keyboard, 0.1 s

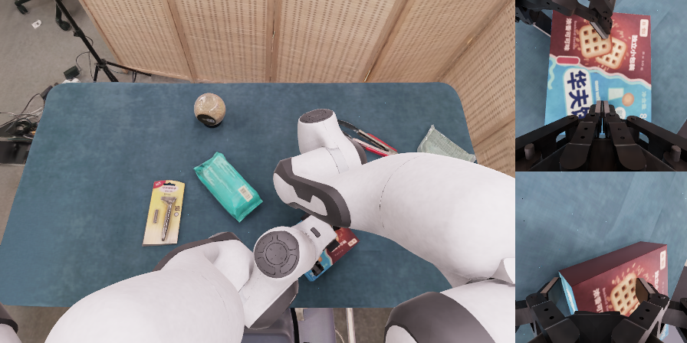R 195 802 174, 22 86 -45, 36 -50 -79, 85. L 126 767 77, 29 95 11, 61 -10 -78, 1. Camera 837, 0 93 36, 100 0 0

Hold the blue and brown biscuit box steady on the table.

R> d3 L> x1
